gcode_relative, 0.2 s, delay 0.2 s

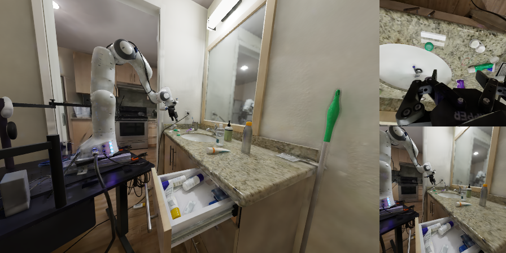R 44 590 136, 11 32 -94, -95 32 0, 87. Camera 829 -219 232, -58 80 -13, 80 59 5

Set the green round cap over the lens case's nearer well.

G91 G1 X8.7 Y-2.3 Z-5.8 A-2.3 B0.0 C6.4 S55.7
